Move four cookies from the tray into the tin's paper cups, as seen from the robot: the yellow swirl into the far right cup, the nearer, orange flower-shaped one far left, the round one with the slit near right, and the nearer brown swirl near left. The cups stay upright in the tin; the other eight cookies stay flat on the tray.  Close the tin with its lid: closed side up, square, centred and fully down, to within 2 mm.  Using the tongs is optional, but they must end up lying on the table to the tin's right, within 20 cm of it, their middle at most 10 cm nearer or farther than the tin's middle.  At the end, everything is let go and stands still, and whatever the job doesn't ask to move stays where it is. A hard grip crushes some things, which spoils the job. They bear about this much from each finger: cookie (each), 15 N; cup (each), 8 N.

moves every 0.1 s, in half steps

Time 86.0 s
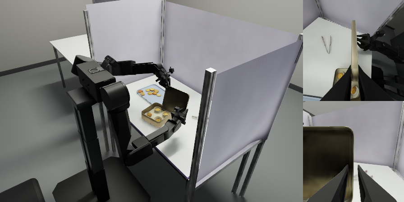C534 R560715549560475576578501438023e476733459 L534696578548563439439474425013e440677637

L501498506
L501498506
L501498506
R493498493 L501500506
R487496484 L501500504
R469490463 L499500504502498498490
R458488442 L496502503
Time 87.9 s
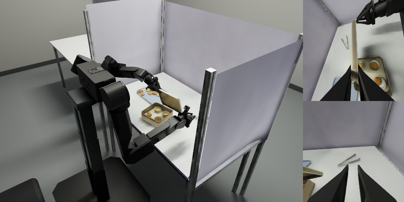C534 R574723540577517561561509421023e478734464 L520705584575561475441545433013e422682642

R554524517487512520500 L454512494528508477490
R545526527487512520505 L455516496527506477490
R539526538487512520505 L452522490527506479490
R530526554488510522510 L452520490527506481490
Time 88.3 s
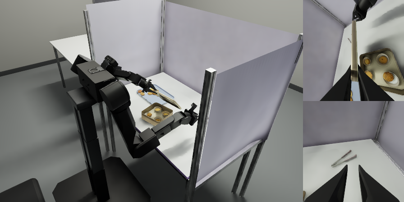C534 R583727545579534551551509414028e486733474 L513708586585551487450569447013e414685643

R526526558488510522508 L454518490527508479490
R523524561488510522512 L456516493527506477490
R521528561486512523509 L452522494525506481490
R521528561486512523512 L454522492527506481490
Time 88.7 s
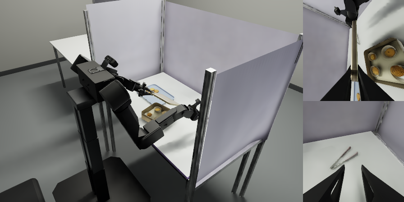C534 R587732555577551538540508409043e494730489 L506711587593537495463587466012e405688643

R521528563486510523508 L455520496527506481490e452522492
R523528561486510523512 L454520494525506481490e450522490
R522530559486510525509 L455522498525504479490
R520532559486510523515 L461522497525504481490
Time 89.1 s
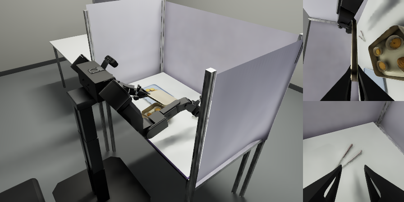C534 R592735566571565526531505405058e501723503 L499713587598521499479597488012e397692641

R520532557486510523511 L463532498522502486490
R512528547487506520506 L474542500515502491490
R510522533488504514500e538460530 L481556505508500499490
R506518511493504507500e526478508 L491560506
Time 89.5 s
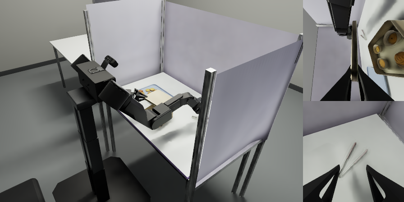C534 R594739575565574519525502403065e508716513 L495720587599513500487599498012e393695639

R502514502494498503500 L494558503
R506508489 L496544501
R508506488 L499532494
R508506486 L500526490
